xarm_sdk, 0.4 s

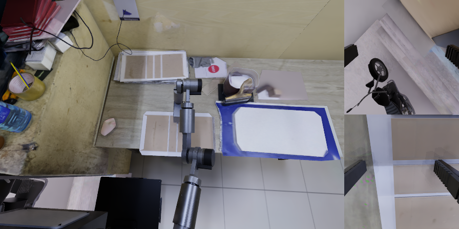R 533 -366 26, -6 0 -100, -100 0 6, 72. L 339 477 339, 31 0 -95, -63 -74 -21, 92. Camera 216 -367 886, 35 4 -94, 4 -100 -2
right.set_servo_cartesian([532.8, -365.9, 26.4, 176.7, 0.1, -90.1])
right.set_gripper_position(667)
left.set_servo_cartesian([339.4, 477.0, 339.3, -167.5, -13.4, -43.4])
left.set_gripper_position(850)

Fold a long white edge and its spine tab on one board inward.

right.set_servo_cartesian([533.6, -366.7, 21.3, 176.6, 0.1, -90.1])
right.set_gripper_position(676)
left.set_servo_cartesian([339.3, 477.1, 339.3, -167.5, -13.4, -43.4])
